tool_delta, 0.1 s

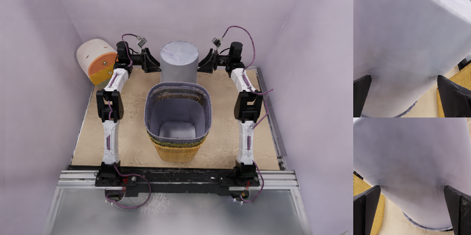R 130 727 715, -100 3 7, 8 50 86, 88. L -89 727 717, 100 3 6, 6 -49 -87, 88. Camera 952, 1 88 48, 100 -1 0

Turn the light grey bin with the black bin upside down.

R504479522505498499500 L506523520496497501499
